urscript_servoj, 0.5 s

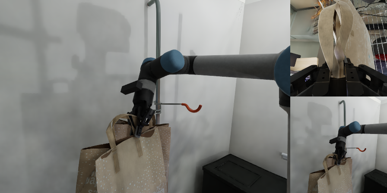R joints -182 -84 83 -68 -59 -95, 469 241 371, -28 53 -80, 95 3 -32, 17. Camera 44 609 596, 71 -68 -17, -69 -72 1
servoj([-3.1848, -1.4582, 1.4429, -1.1912, -1.0292, -1.6561])
rq_move(205)

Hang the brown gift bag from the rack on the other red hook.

servoj([-3.2150, -1.5236, 1.5196, -1.1541, -1.0385, -1.6898])
rq_move(254)
